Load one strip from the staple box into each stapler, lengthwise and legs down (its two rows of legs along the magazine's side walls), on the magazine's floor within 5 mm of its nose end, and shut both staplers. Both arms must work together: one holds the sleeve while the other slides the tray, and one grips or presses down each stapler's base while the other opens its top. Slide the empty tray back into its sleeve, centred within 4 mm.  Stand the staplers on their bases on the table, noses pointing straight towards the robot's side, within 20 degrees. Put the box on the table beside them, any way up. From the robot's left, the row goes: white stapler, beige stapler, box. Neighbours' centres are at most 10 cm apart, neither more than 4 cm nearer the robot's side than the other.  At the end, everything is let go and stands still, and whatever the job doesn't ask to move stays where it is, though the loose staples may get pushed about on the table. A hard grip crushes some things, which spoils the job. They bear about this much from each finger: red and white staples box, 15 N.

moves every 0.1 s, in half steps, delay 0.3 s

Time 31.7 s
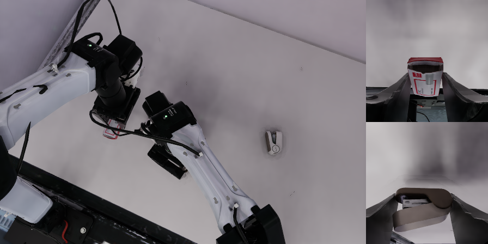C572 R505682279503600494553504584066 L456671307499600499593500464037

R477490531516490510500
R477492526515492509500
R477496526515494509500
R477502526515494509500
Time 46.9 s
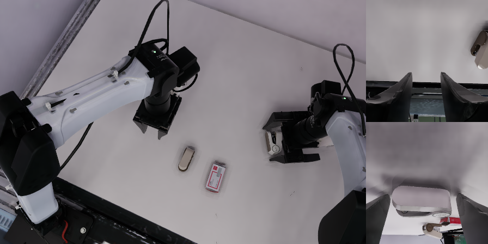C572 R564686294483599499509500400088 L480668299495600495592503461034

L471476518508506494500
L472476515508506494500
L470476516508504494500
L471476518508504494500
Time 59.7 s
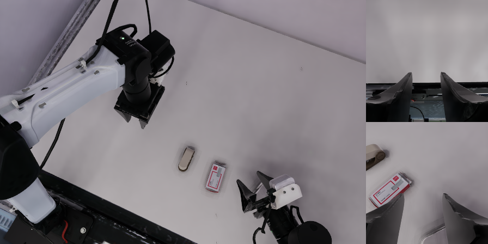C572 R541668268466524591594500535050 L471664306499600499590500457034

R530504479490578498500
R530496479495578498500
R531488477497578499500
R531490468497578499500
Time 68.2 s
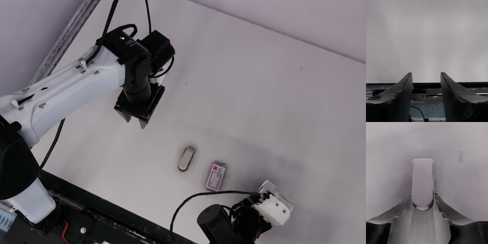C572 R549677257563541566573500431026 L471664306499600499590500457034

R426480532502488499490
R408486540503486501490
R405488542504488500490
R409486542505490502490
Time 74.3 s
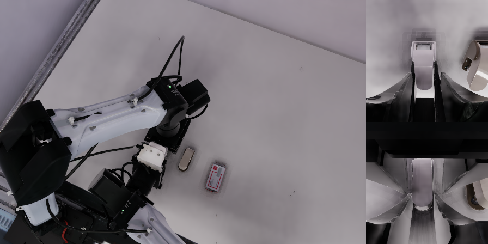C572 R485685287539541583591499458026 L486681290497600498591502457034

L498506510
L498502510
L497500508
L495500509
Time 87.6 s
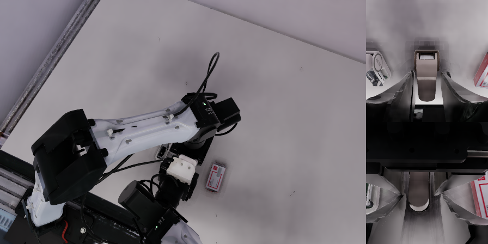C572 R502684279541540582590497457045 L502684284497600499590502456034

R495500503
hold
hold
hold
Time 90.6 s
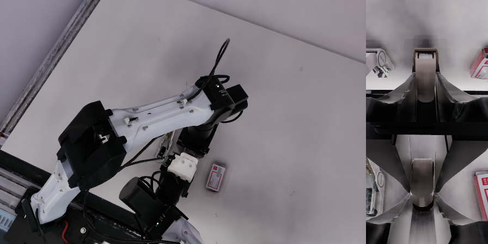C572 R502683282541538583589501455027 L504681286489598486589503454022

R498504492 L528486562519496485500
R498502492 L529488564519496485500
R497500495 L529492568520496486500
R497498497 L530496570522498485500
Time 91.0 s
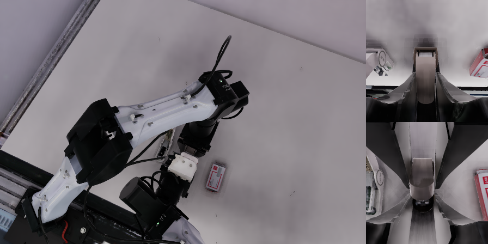C572 R502684282540540583590501456027 L504681286487597481589503455022

R497498497 L530498570522498485500
R497498497 L529500568524498485500
R497498499 L528500566525498486500
L527502563526498486500
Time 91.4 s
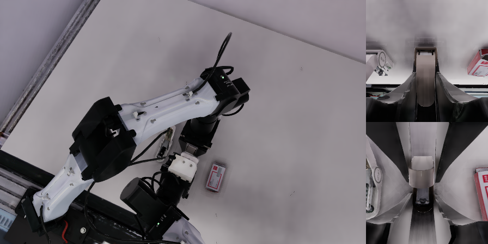C572 R502685281540541582590500456027 L505680287486597479589503455022

L526502561526498486500
L526502561526498486500
L525502559526498486500
L525502559525498486500
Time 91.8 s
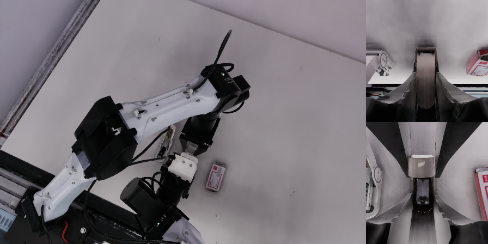C572 R502685281540541582590500457027 L505680288487597478589502455022

L524502557525498486500
L522504554525498486500
L515504537518500492500
L507500515510502498500
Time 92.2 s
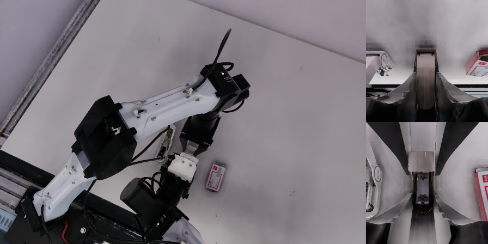C572 R502685281539541582590499457027 L506680290488597480590501456022

hold
hold
L501496497
L500496496
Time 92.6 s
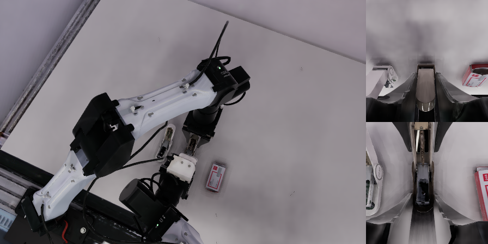C572 R501685280539541582591499458027 L508681296493599487590500457022

L498496496
L499496494
L499494494
L498494492
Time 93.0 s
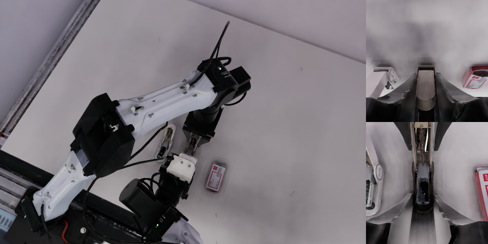C572 R501685280539541582591499458027 L508681296493599489590501456022

L497494493
L497494493
R501498502500502500520 L498494492497500499523
R501498502500502500520 L498494492498500501523
R502498504501502502519 L497494488496500500518
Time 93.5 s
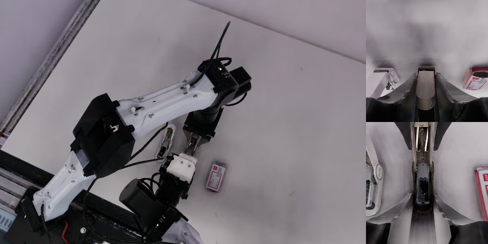C572 R501685280539541582591499458027 L508681296493599490590502456022

R499498507 L494490472486500502500
R497498508 L495490465483500501500
R497498508 L496492467485500500500
R497498508 L497494470487500500500
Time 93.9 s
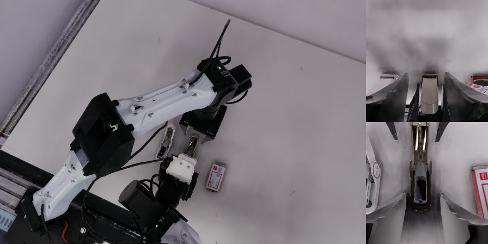C572 R502685280540540582590497457045 L509682300493600496590504456044

R489494494 L498480477489500501500
R480490481 L496470482492500502500
R475486465502498504500 L497454488497500499500
R471480452 L500442496501500493500
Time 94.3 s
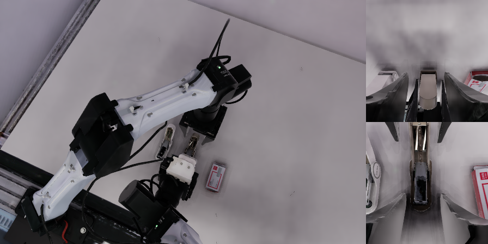C572 R502685280540541582590497457045 L509681298494600493590502457044

R488476450 L499438489505502491500
R510474454505498497500 L501436484506502489500
R540470453510500498513 L495450469506500493500
R557466447514498498513 L487466458
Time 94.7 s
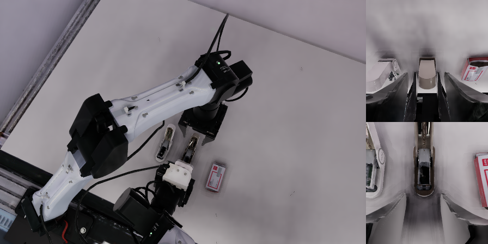C572 R499685276538542582591499458045 L508676297495599491590501457044

R560462444517496499509 L486492449499496503472
R557458447520494500500 L494510450500492504472
R540456466523496503500 L501520464500490504479
R533456476523498503500 L522532472504488498500
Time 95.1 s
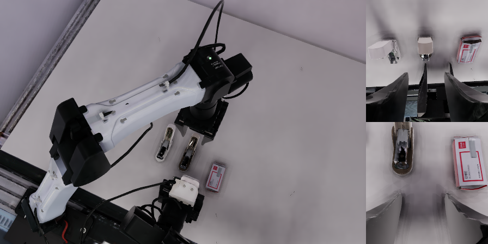C572 R503685266537544582592495461057 L507664295501600494590496456044

R530456479525498502500 L542540476508488494500
R532462488524500500500 L565552483511488491500
R530464499523502498500 L581558489511490491500
R519464513522506499500 L574556499509490491500
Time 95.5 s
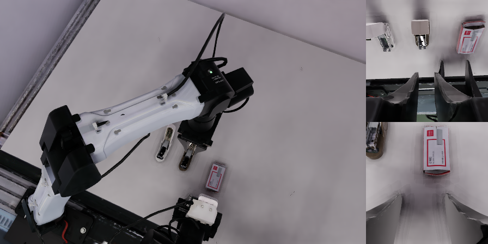C572 R512683255533544584594496466057 L506664287499600493591498458017

R514470525522506499500 L570564509508490494500
R513472529522508499500 L564570515508490498500
R514474531520508500500 L557568518506490499500
R514474531519508498500 L551564516507492501500
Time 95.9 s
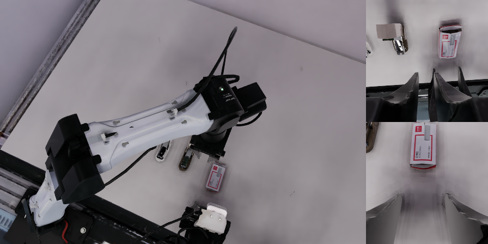C572 R516682252530542585595496468057 L515666282506600497591493459017

R514476531519508498500 L542560516507492501500
R514478525517508499500 L538556511507494501500
R512480521516508497500 L535554510508494503500
R511480519514508498500 L532554512506496504500
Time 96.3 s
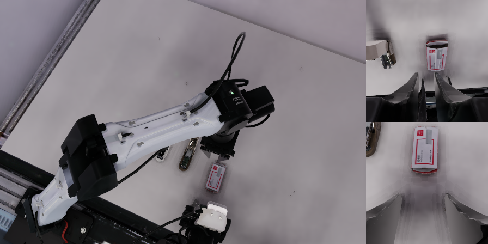C572 R516682253529541586595497469057 L521670284508600498592492462017

R513480518514508498500 L533554514506496504500
R512482516514508498500 L527556512506496504500
R512482516514508498500 L520554510504496505500
R513482514514508496500 L518550510505496506500
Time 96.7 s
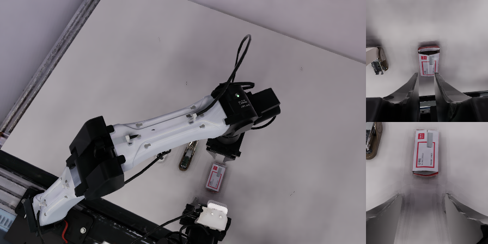C572 R516682254529540587595498469057 L525672284510600499592491462017

R511486510512508497500 L516548510504496505500
R510490507507506497500 L514546511504496505500
R508496503 L508548507505496506500
R504500500 L508548507505496506500
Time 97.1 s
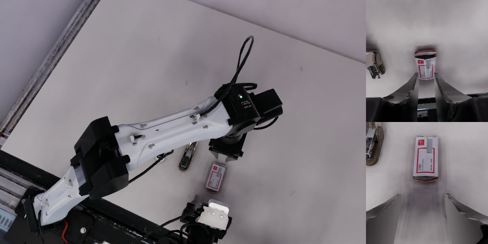C572 R516680256530537588595499468057 L526673284510599499592490462017

L508544507503496507500
R499504498 L504534505503498505500
R499504498 L502516504
R499504498 L503496503
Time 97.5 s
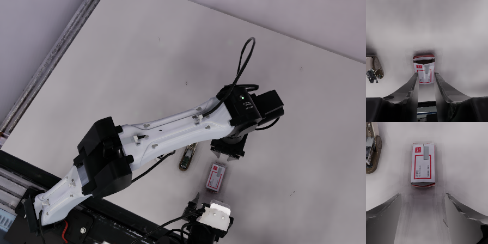C572 R517679257533534588594499465057 L527676284509600501593492463017

L503488503
L502488499
L500488500
L500488500
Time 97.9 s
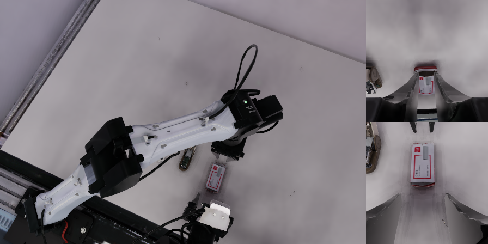C572 R518679257533534588594499465057 L528680285506600501593495464017

L500488500
L500488500
L500488500
L500490500
L500490500
R499512507 L500490500
R500520515498502501500 L500490500
R502526523 L500490500
R500520529 L499492498
R494508525 L499494498
R491500524503498505500
R490498522503498505500
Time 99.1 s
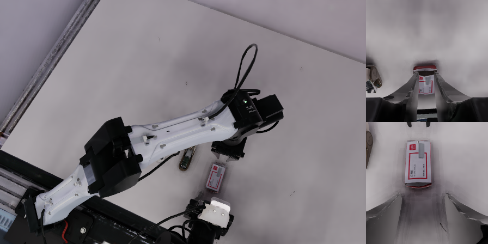C572 R519683258536535587593496463057 L528680285507600502593494464017

R492500521 L499504498
R494498525503498505500 L499504498
R492496526503498505500 L499504498
R492496526503496505500 L499504498
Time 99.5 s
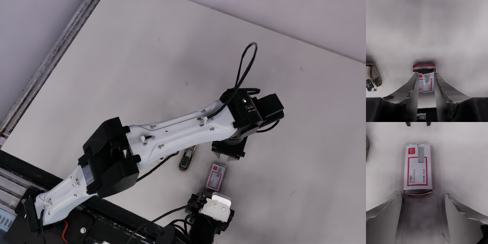C572 R520684260536535587593496463057 L528679285508600502593493464017

R491496519503496505500 L499504498
R489496514501496506500 L500504500
R489496509501496506500 L500506500
R488498508 L500504500
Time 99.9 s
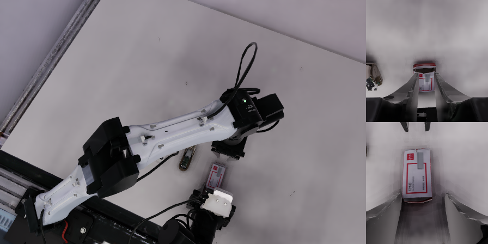C572 R521685263537534586592496462057 L528678285508600502593494464017

R490496507 L500504500
R490496507 L500504500
R492496506 L500504500
R494496505 L499504498
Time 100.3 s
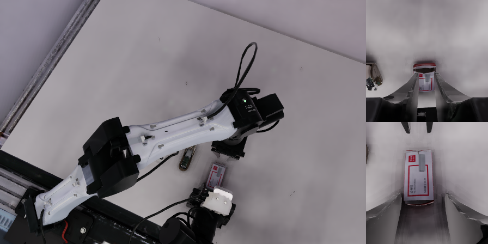C572 R521685263536535587593497462057 L528678285508600502593494464017

R495496503 L500504500
R497496503 L500504500
R499496503 L500504500
R499496503 L501504497
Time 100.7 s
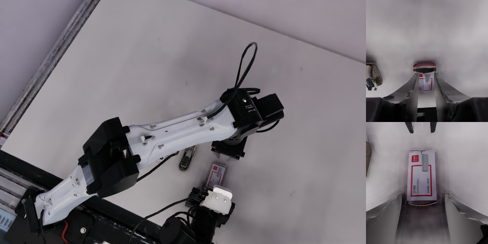C572 R520685264535535587593498464057 L528678285508600502593494464017

L501504497
L499504498
L500504500
hold
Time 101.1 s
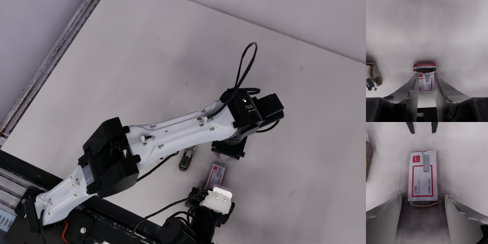C572 R520685264534535587593499464057 L528678285508600502593494464017

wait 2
R498500501
hold
R498500501502500499495
R498500501502500499495
R498500501502500499493
R500502500499500498493
R502502499499500498493
R502504499499500498493
R502502499499500498493
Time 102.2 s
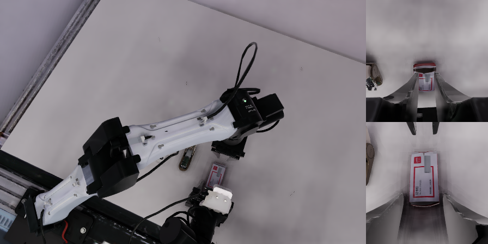C572 R520684264534535587593500464051 L528678285508600502593494464017

R502502499499500498493
R502502499499500498493
R502502499499500498493
R502502499499500498493
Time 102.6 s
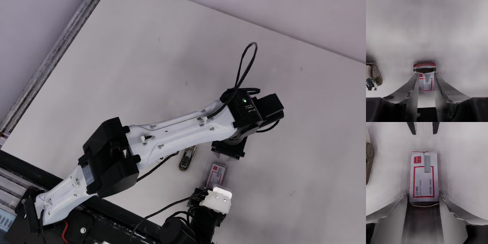C572 R520685264534535587593499464041 L528678285508600502593494464017

R502502499500502500494
R502500499500502500495
R502500499500502500506
R502500499
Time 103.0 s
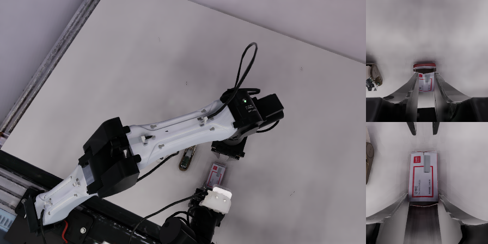C572 R520685264534535587593499464037 L528679285507600502593494464017

R502500499
R502500499
R499500498
R499500498 L501510497500502500500
L500520496499506498500
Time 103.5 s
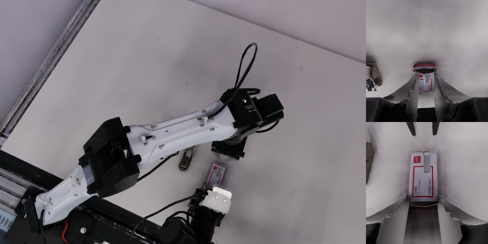C572 R520685264534535587593499464037 L528679285507600502593494464017

L499528494499506498500
L498536492500508500500
L497534493
L502528495
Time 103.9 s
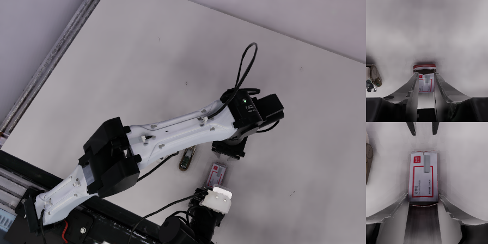C572 R520685264535535587593499463037 L528679285508600502593493464017

L498530496
L497530497
L497524497
L497516497
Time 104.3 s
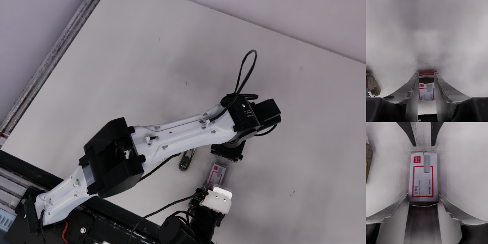C572 R520685264535535587593499463037 L528684284508600502592493461017

L495510494
L493510490
L489510485
L490504483
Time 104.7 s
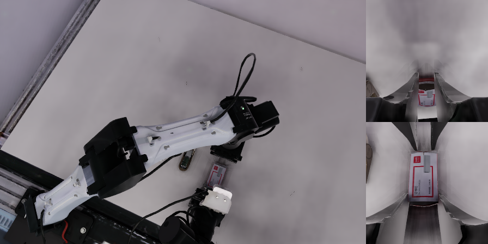C572 R520685264535535587593499463037 L528686284508600502592493461017

L490500483
L490496483
L488498479
L487498477
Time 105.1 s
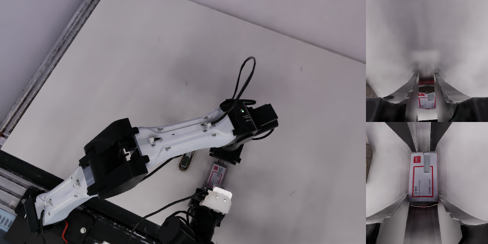C572 R520685264535535587593499463037 L527688283508600502592494461017

L486498475
L485498476
L486498480
L486498480
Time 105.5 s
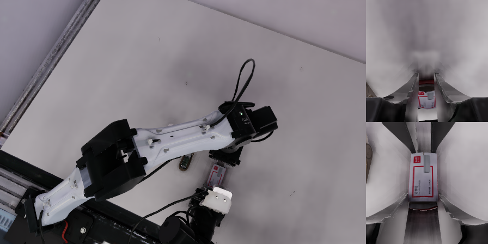C572 R520685264535535587593499463037 L527688282509600502591493460017

L486498480
L486498480
L487492491
L488488499498498505500
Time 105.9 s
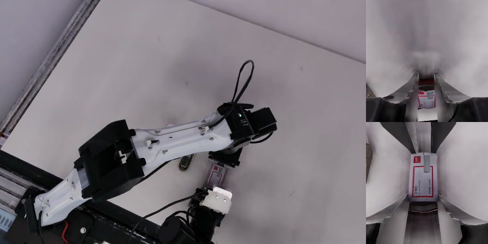C572 R520685264535535587593499463037 L527688282510600503591492460017

L491482504497498503540
L494476507497498503540
L495462503497500503529
L499450498
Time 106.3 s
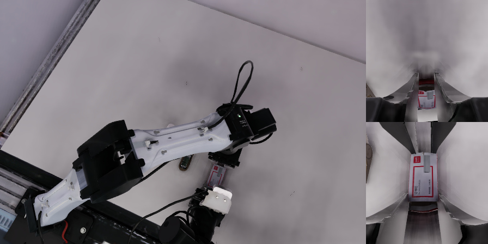C572 R520685264535535587593499463037 L527688282510599504591492460022

L501452493
L496458486502500504500
L489468476503498507500
L487468471506496508500
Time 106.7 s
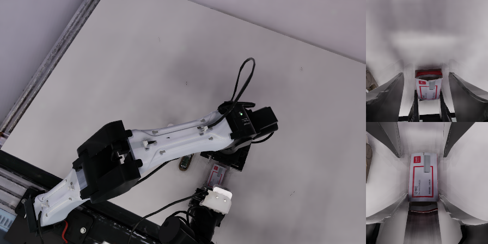C572 R520685264535535587593499463037 L526684281507600502592494460056

L488478475508496507500
L488486484510496507500
L489496501511494504500
L490502511510494502500
